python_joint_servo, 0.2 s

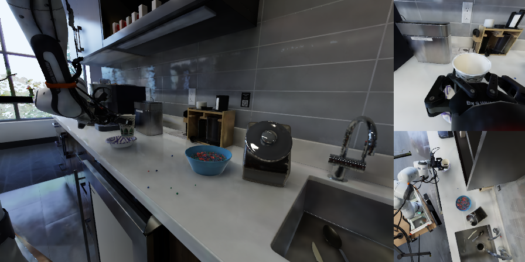R joints 1 8 39 -138 -109 123 -40, 547 253 276, 90 -24 -36, -25 -97 3, 78. Camera -8 -443 433, 86 45 -23, 47 -88 3
arm.servo_j([0.015, 0.136, 0.689, -2.409, -1.905, 2.142, -0.705])
arm.gripper.move(0.078)

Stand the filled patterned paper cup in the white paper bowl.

arm.servo_j([0.032, 0.143, 0.699, -2.415, -1.948, 2.134, -0.660])
arm.gripper.move(0.079)
